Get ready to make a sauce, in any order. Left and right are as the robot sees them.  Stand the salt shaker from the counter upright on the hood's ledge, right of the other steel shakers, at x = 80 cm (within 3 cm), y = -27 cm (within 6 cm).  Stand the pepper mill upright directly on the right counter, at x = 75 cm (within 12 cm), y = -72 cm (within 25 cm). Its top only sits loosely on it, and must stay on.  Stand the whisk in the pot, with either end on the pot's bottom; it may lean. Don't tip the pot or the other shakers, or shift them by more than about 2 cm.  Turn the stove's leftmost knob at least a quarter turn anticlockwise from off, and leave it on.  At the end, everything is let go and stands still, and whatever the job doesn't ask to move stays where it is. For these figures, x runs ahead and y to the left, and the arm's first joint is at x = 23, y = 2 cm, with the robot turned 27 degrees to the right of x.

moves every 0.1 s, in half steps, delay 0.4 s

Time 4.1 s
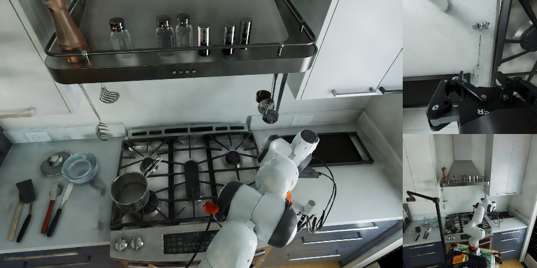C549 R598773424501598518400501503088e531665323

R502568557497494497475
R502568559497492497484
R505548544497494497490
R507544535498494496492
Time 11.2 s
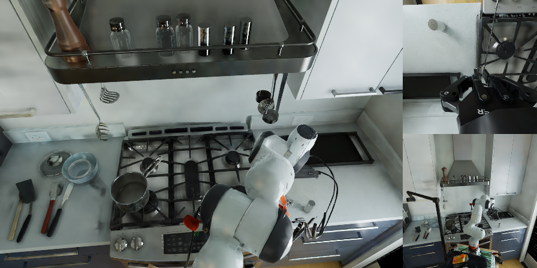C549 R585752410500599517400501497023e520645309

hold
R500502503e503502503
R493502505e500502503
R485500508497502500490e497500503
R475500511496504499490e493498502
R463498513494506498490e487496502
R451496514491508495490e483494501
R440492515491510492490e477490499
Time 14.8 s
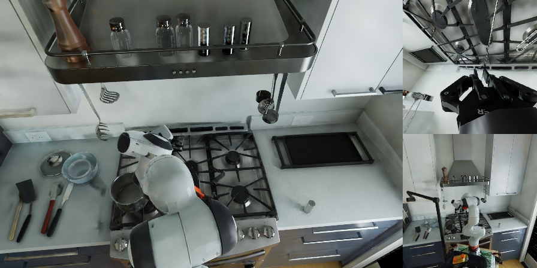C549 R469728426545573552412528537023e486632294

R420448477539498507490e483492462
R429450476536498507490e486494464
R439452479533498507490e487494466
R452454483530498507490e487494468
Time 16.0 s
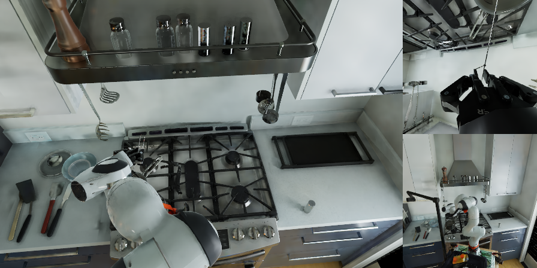C549 R431716415531550581406503534023e479630282

R505474510512504502490
R505474510509504502490
R506476508507504501490
R505480507506502500490
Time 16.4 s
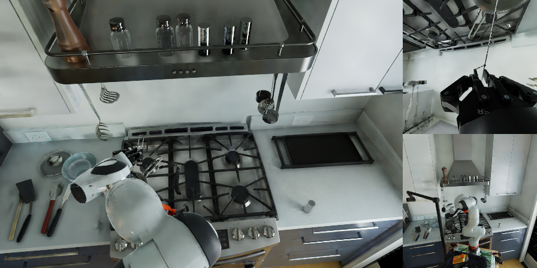C549 R430716415531549582406503534023e479630282

R502488504
R499496504
hold
hold
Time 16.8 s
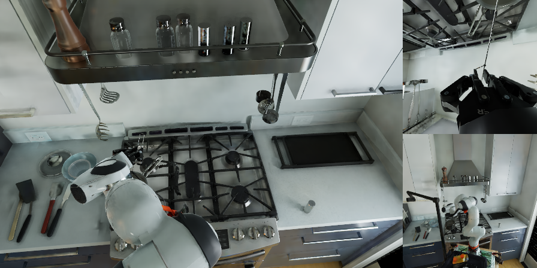C549 R431714415531546583406501535023e479630281

R497502503
R497502503
R497502503
R497504503
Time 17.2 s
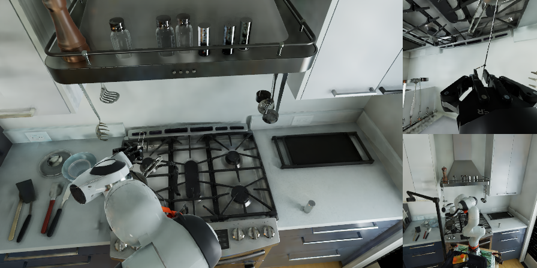C549 R431713415532545584406501535023e479630281

R497504503
R499504502
R499504502
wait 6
R492524506
R484548513
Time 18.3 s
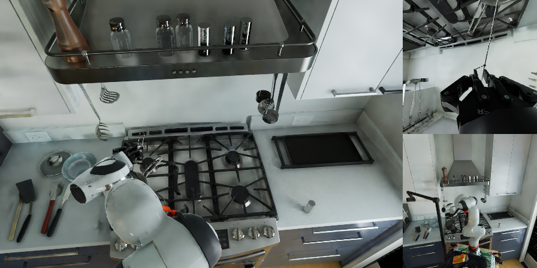C549 R431713416532545583406500535023e479630282

R477570517
R472584521
R470590519
R470590519
R473588516
R477586515
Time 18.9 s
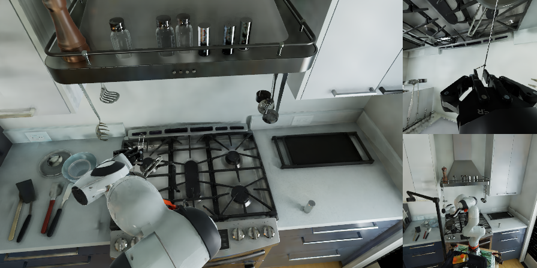C549 R430719417532545584406502534023e479631287

R481580510
R486572507
R490560505
R495538503
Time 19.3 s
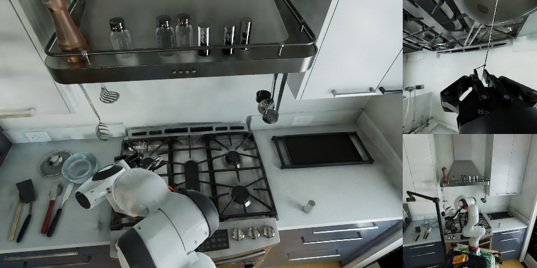C549 R427732419532545583406503534023e479635299

R496528502
R497520503
R497520500
R498520499
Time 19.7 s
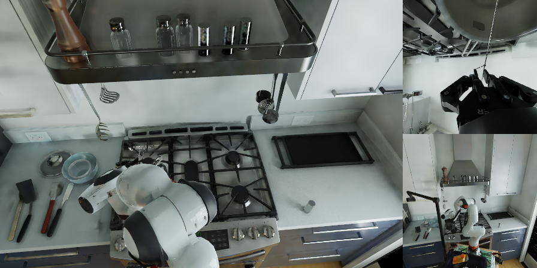C549 R425743420532546583406503534023e479640308

R498514499
R500512500
R500512500
R500514500
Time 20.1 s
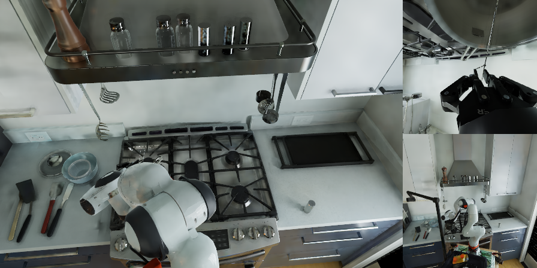C549 R425747421532546583406502534023e479641311

R500514500
R498508499
hold
hold
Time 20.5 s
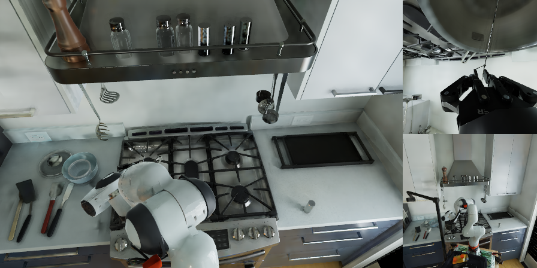C549 R425750420532546583406502534023e478643313

hold
hold
hold
hold
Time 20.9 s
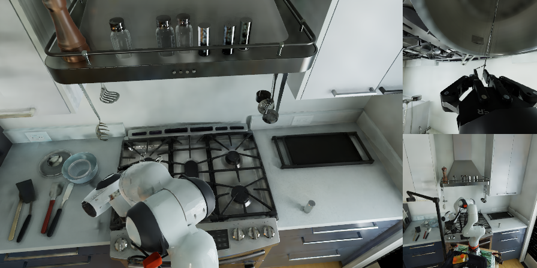C549 R425751420532546583406502534023e478643314

hold
hold
hold
R503498500500500500523
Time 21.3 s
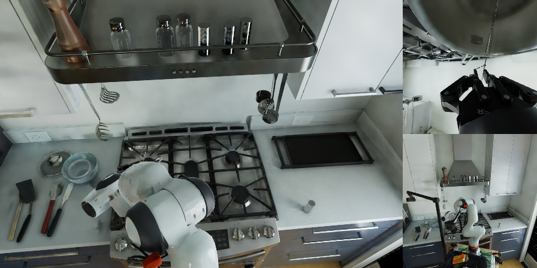C549 R425751420532546583406501535023e478643314

R502498501500500500523
R500498500500500500523
R500498500500500500515
R501498498500500500507
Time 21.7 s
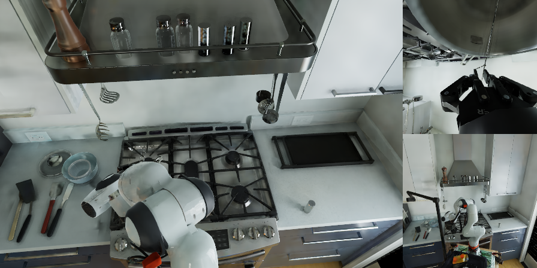C549 R425751420532546583406501535023e478643314

hold
hold
hold
hold
